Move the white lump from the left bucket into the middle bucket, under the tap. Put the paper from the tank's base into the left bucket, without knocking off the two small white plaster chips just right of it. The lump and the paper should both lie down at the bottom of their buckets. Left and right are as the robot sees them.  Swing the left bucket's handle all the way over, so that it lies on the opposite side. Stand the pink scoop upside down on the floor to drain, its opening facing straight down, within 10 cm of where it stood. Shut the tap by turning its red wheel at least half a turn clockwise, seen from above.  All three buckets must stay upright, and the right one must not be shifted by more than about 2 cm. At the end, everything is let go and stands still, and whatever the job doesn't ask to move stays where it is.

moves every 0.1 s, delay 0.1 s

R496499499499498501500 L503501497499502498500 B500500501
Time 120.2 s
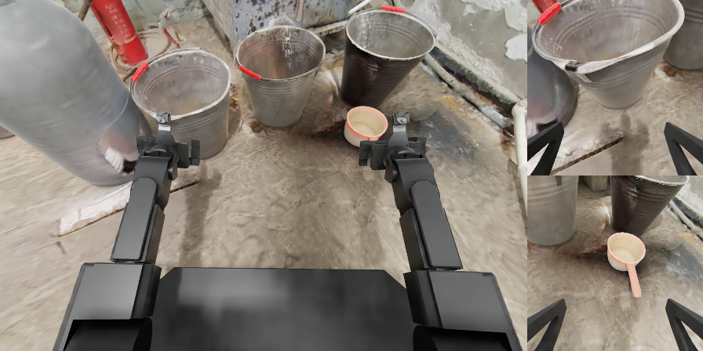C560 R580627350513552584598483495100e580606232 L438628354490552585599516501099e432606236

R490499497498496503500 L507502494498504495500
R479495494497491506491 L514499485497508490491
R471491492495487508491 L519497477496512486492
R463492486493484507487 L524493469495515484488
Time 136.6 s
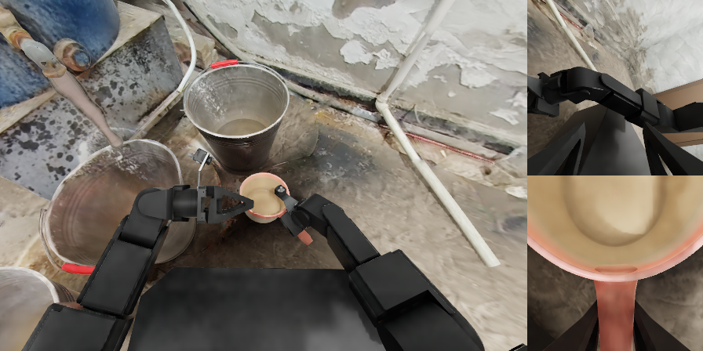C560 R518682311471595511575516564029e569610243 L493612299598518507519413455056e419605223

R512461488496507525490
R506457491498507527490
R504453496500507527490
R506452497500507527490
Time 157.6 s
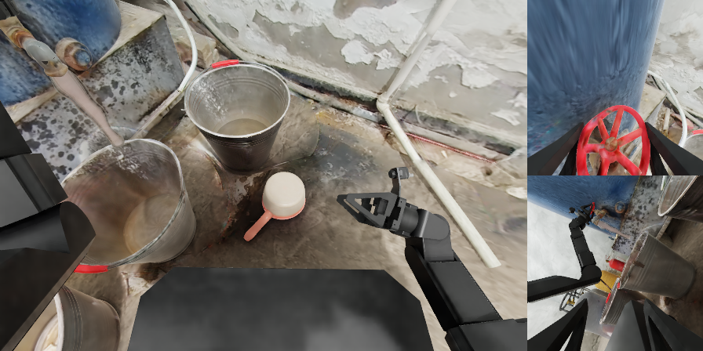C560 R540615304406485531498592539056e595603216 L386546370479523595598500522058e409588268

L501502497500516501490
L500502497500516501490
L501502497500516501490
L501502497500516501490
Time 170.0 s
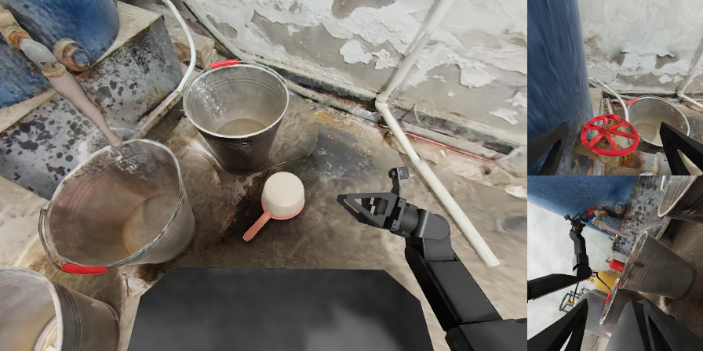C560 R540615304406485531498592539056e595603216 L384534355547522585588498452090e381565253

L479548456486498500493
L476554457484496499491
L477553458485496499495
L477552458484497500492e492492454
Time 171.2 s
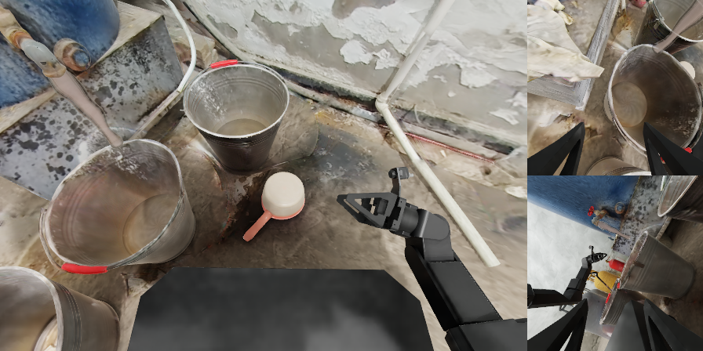C560 R540615304406485531498592539056e595603216 L356591303534575557594474478056e374558208

L474541437480489502494e500477469
L475539431477490503492
L474528436480489504495
L476526433481488504500
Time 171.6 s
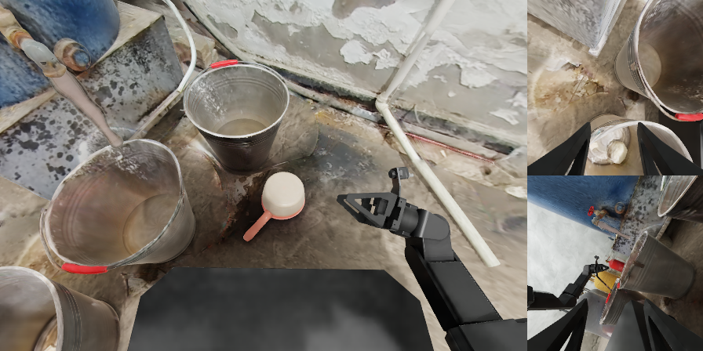C560 R540615304406485531498592539056e595603216 L345606277523591536597476500043e375550196

L479529428480488504500e503477474
L479526425479488505500e502471476
L479521422476491506500
L480510435481492506500
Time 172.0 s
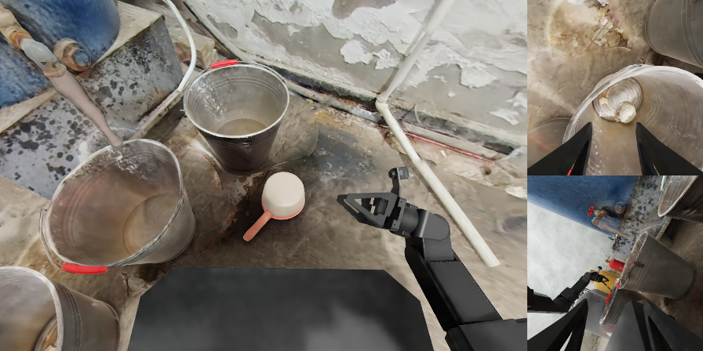C560 R540615304406485531498592539056e595603216 L338615253513598514597484519043e376543189

L481508436482492506500
L484507442485494505500e500478491
L487504451487495504500e498477495
L491501463489497503500
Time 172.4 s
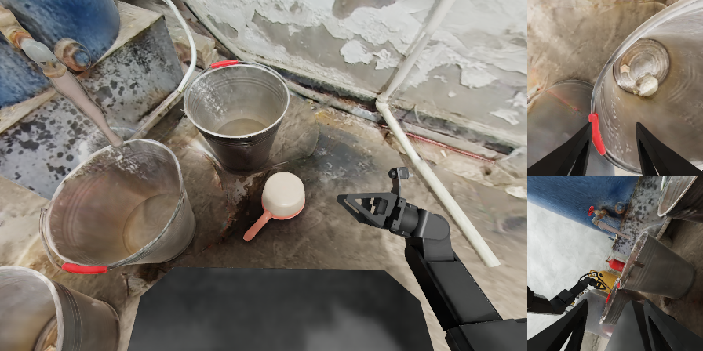C560 R540615304406485531498592539056e595603216 L331618232505600494596497528043e376537185

L494500481494499502500
L495500487496500502500
L496500490497500501500e498492502
L497500492e498492502
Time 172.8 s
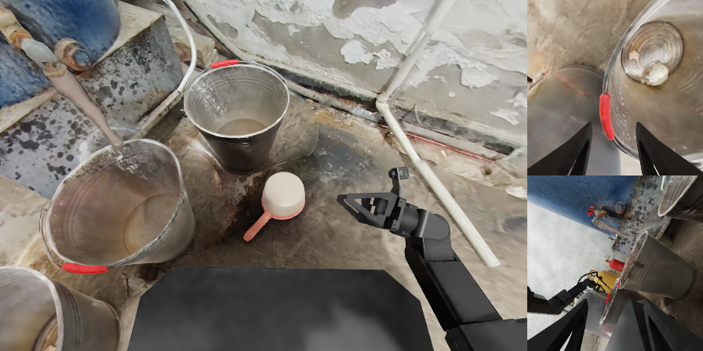C560 R540615304406485531498592539056e595603216 L329618227503599488596501529043e376534184

L497500491497499501500
L499501493
L499501493
L500501494
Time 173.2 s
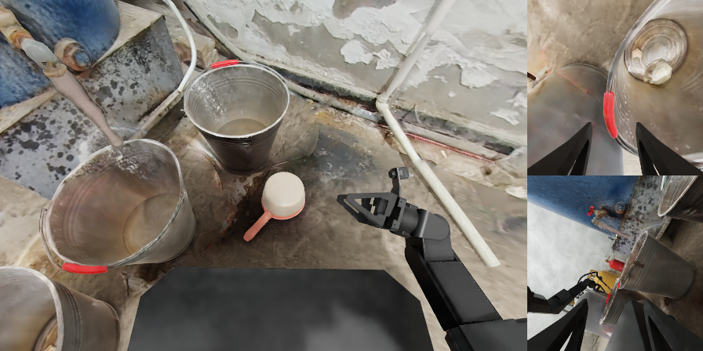C560 R540615304406485531498592539056e595603216 L328618225502599486596502529043e375533185

L500501496
L500501498
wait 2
L500504497
L500507495499499500500
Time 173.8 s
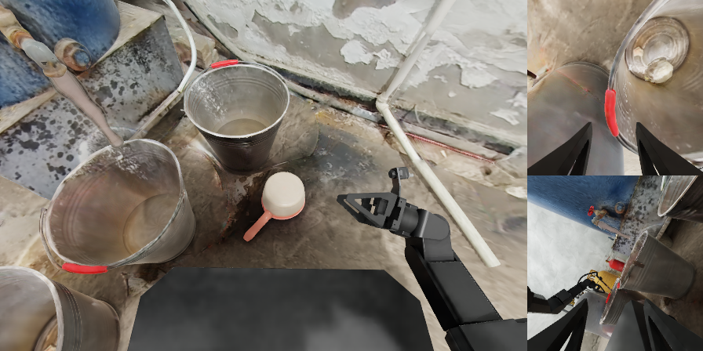C560 R540615304406485531498592539056e595603216 L328618225502599485595503530043e375532185

L499515491497499500500
L499522490498499500500e496507508
L498525491498498500500
L498524494
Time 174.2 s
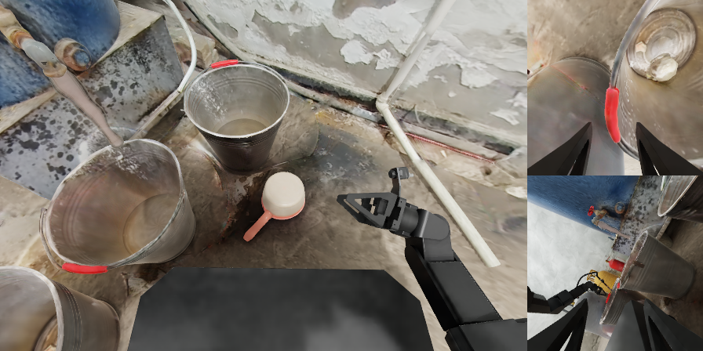C560 R540615304406485531498592539056e595603216 L329626218504598482594503533043e375534186

L497520501
L497517502499500501500
L498514502
L498512505
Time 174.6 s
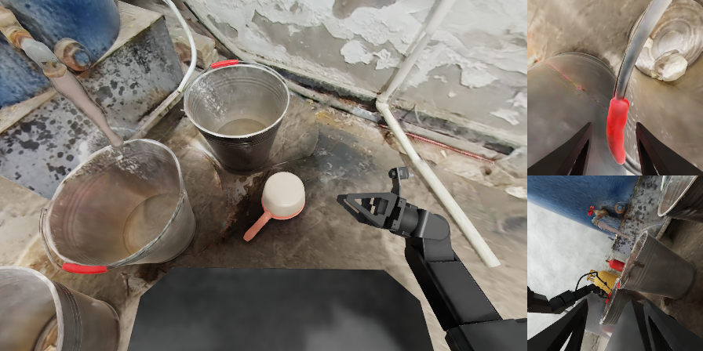C560 R540615304406485531498592539056e595603216 L329633216503598480594504533043e375538188

L498508505
L498506505
L498503506501501500495
L498502507501501500495
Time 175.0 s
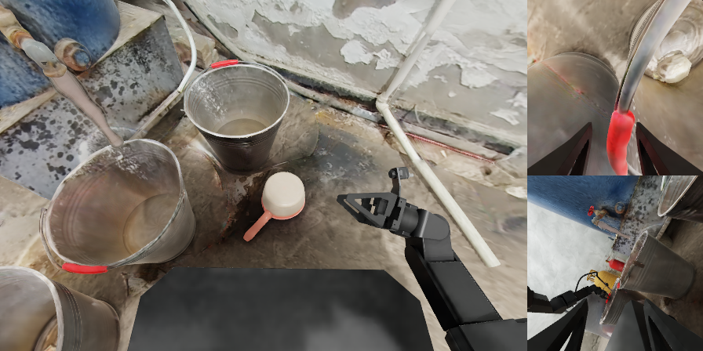C560 R540615304406485531498592539056e595603216 L328636216503598480594504533041e374539189

L497500508501500501495
L498500509501501501495
L498500509502501500495
L499500509502501500495
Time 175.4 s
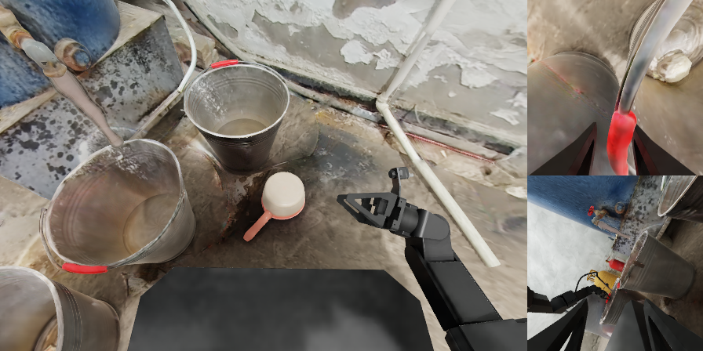C560 R540615304406485531498592539056e595603216 L328636216504598480594503533032e374540189

L498500506501500501495
L499500504500501501495
L500500504500501500495
L500500504501501500495
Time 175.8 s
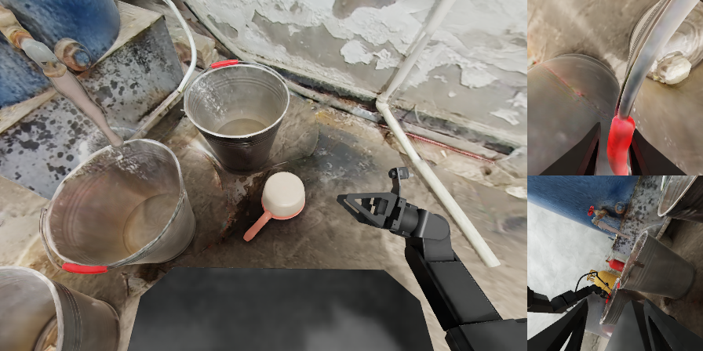C560 R540615304406485531498592539056e595603216 L328636216503598481594504533025e374540190

L500500503501500500495
L500500502500500500495
L499500501500500500495
L499500501500500500495
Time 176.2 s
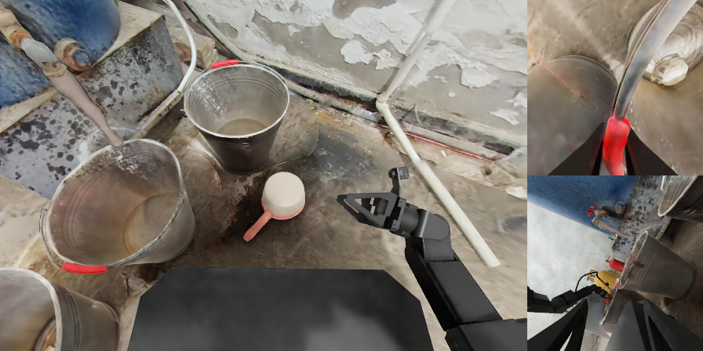C560 R540615304406485531498592539056e595603216 L328636217503598481594503533018e374540190

hold
hold
hold
L500500501500500500509
hold
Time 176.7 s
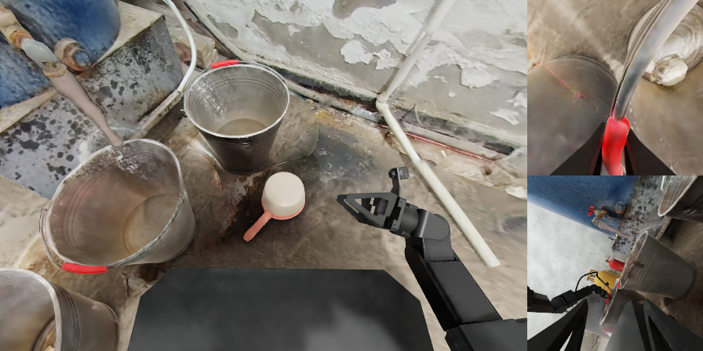C560 R540615304406485531498592539056e595603216 L328636217503598481594503533017e374540190

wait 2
L499496501
L499491501501500501500
L499484499
L500479499502500500500
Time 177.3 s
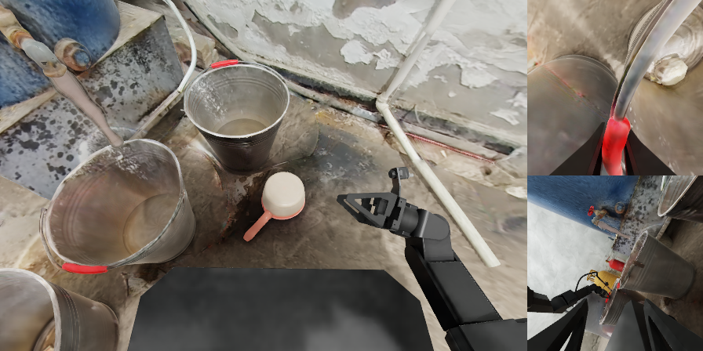C560 R540615304406485531498592539056e595603216 L328634218502598480594504533017e374539190

L503477499502500498500
L505474499502500498500
L508472500504500497500
L511472501505499496500
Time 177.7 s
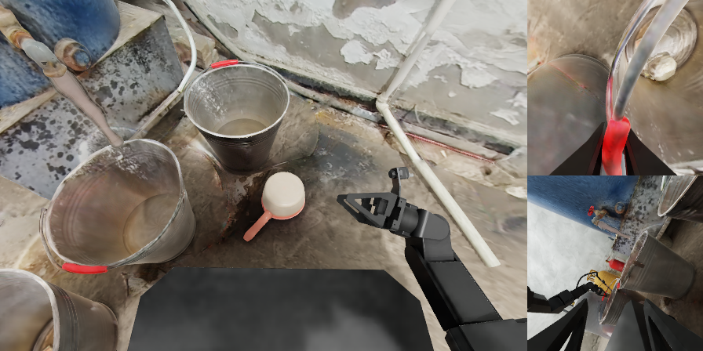C560 R540615304406485531498592539056e595603216 L329624219505598483595501532018e375534186

L514472502505499496500
L517471503506499496500
L523470507507499497514
L527470509507499498500
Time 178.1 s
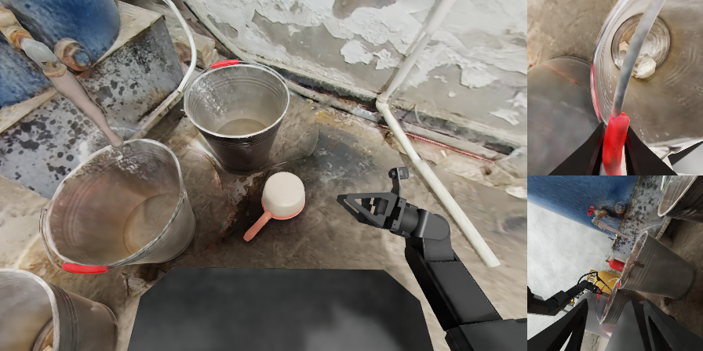C560 R540615304406485531498592539056e595603216 L334613222511599490594493534021e378529180

L537471512508500500500
L543472515510500502495
L552475519511501503500
L554478521511501505500
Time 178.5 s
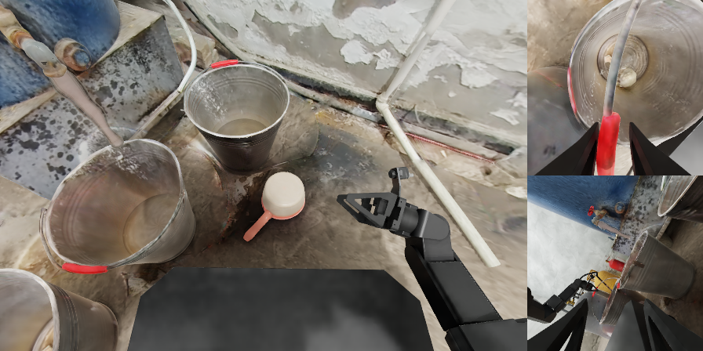C560 R540615304406485531498592539056e595603216 L348601230508600505592491538026e387528168

L554485521511501506505
L551491521511501507505
L553501523508501505500
L556509525505502504500
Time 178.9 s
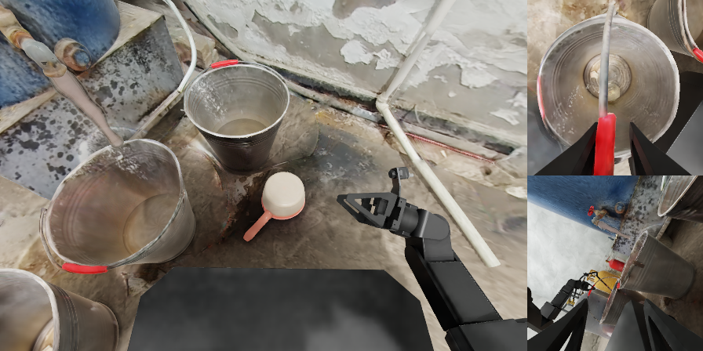C560 R540615304406485531498592539056e595603216 L363597238499598518592494540030e394532160

L556518523501505501500
L554521520499504499500
L545525516498503499500
L541526516498505499500e484511519
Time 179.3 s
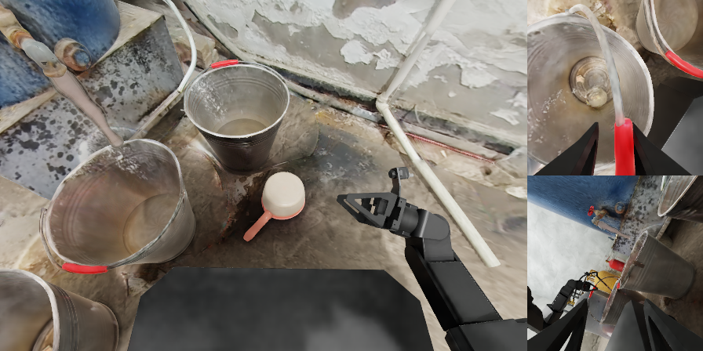C560 R540615304406485531498592539056e595603216 L383606247495598518592497539030e393541163

L533527512497504500500e483510520
L529527509497504500500
L524526507
L519524504499502498500
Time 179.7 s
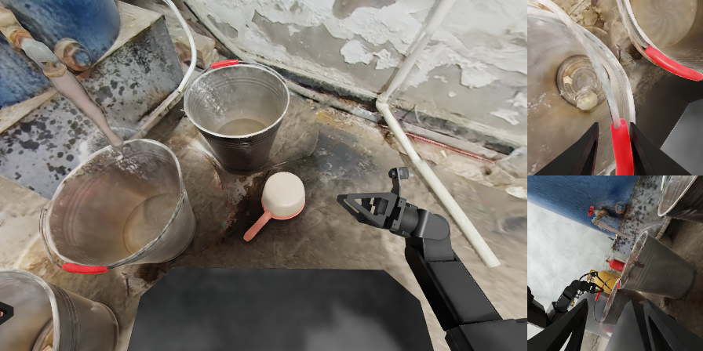C560 R540615304406485531498592539056e595603216 L391615251494599515593500536030e389546169

L513522501498501499509
L509520501499500500509
L504518499498499500510
L502516497498499499506
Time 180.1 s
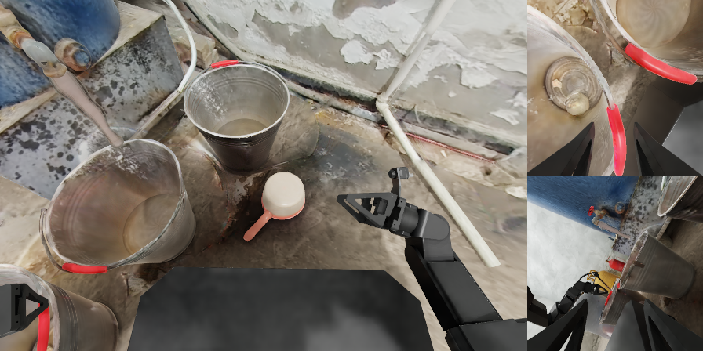C560 R540615304406485531498592539056e595603216 L397621253496599516594499534039e388551173

L501511496
L499507495
L500505495
L500505495
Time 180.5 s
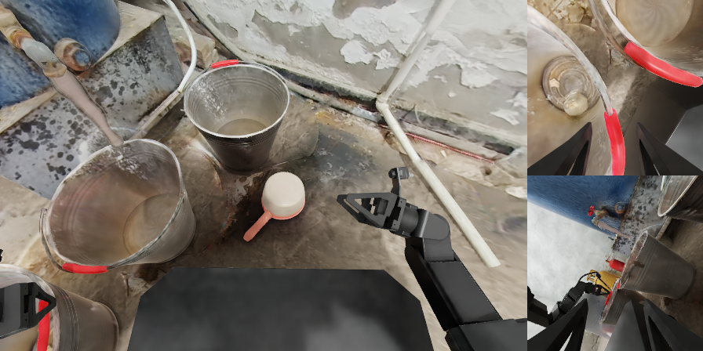C560 R540615304406485531498592539056e595603216 L397624253496599515594499535043e388553174

L500505495
L500504495
L499503496
L500503497
L500503497
L500502498
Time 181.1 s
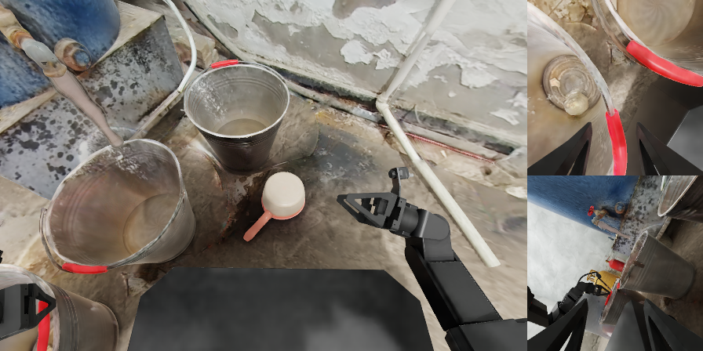C560 R540615304406485531498592539056e595603216 L397624253496599514594499535043e388553174

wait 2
L500497498
L500493498
L498483496500499500500
L496475494
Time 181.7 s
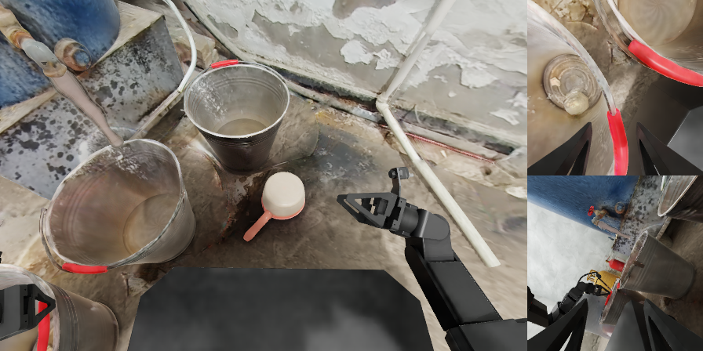C560 R540615304406485531498592539056e595603216 L396624252495599514593500536043e388552173

L493475491498500500500
L488480489496500501500
L474499483493499501508
L464516479491498501508
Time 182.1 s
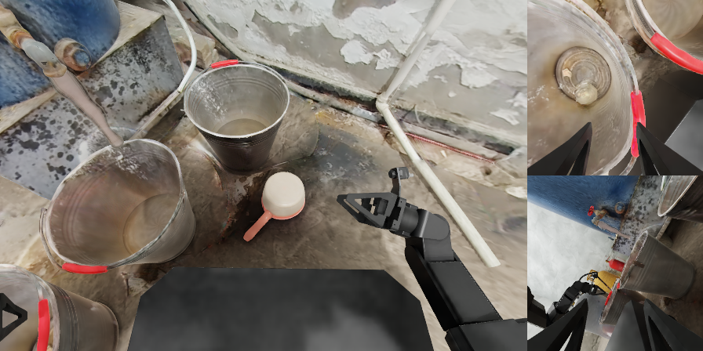C560 R540615304406485531498592539056e595603216 L391617248494599509593502538045e388546170

L456537469488495500520
L460549465487495497517e490498512
L474559464487496495527
L484563468488497494519
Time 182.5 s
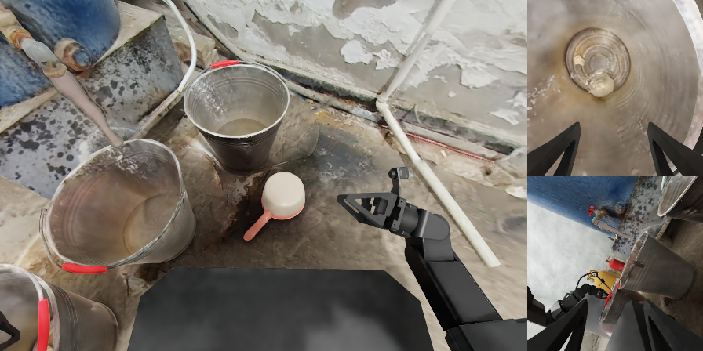C560 R540615304406485531498592539056e595603216 L378632237496600495592506540070e386545173

L489564477489497493525
L485564479489497494517
L480558483491497495508
L478552482491497496500
